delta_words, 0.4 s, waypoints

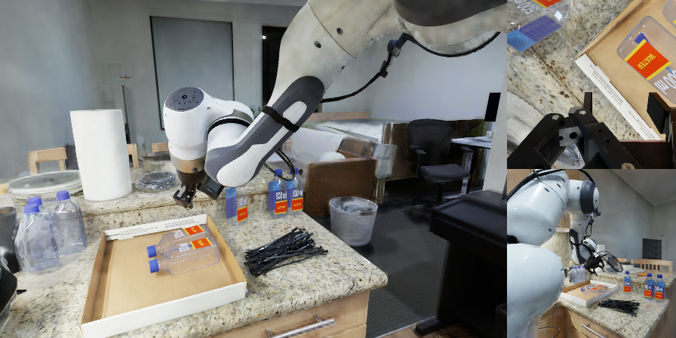R -166 267 731, -12 78 61, -41 52 -75, 57. Camera 438, 0 25 97, 100 1 0

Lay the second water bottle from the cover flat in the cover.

R right 77 up 25 away 57 tipaway 3 cw 15 tipleft 26 open 1
